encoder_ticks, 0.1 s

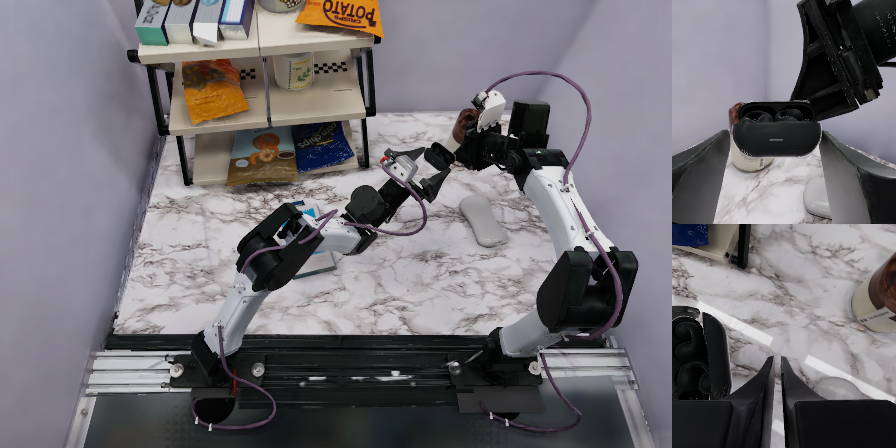R joints -1 88 77 -24 -27 -14, 434 -239 227, 73 45 -51, 49 -87 -7, 4. L joints -50 129 78 76 0 -2, 397 -173 238, 57 -70 42, -78 -63 2, 69. Camera -184 54 959, 50 -1 -86, -1 -100 1
2041,3054,2926,1773,1741,1885,4,1474,3511,2935,2916,2051,2024,69

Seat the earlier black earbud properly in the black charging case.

2046,3047,2904,1829,1760,1876,5,1478,3540,2935,2920,2047,2032,28
